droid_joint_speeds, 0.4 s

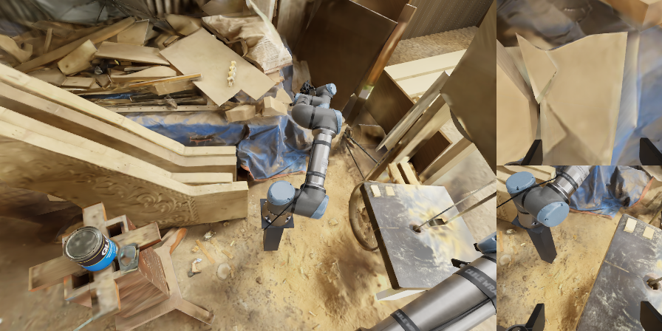R joints -63 -92 -70 -107 125 -88, 429 -59 1005, -24 52 -82, 90 43 1, 87. L joints -17 -161 -47 -46 140 -72, 188 1173 486, -68 38 -63, 48 88 2, 87. Camera -155 -246 1698, 1 58 -82, 100 -2 0

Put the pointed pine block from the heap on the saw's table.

[0.00, 0.00, 0.00, 0.00, 0.00, 0.00, 0.00, 0.00, -0.01, 0.01, 0.00, 0.00, 0.00, 0.00]
